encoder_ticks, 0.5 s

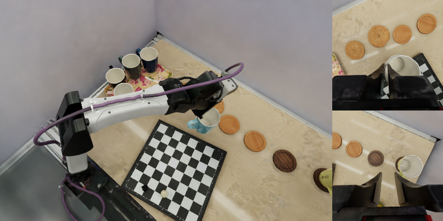R joints -16 118 113 -46 -28 -31, 515 -387 190, 65 30 -70, 42 -91 0, 34. L joints -29 113 99 -34 -5 -5, 454 69 159, 62 -24 -75, -37 -93 -1, 8. Camera 142 -1 762, 32 27 -91, 62 -78 -1
1861,3396,3337,1519,1729,1692,34,1716,3337,3173,1657,1986,1994,8

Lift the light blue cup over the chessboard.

1861,3396,3337,1519,1729,1692,34,1702,3365,3144,1752,1957,1968,0
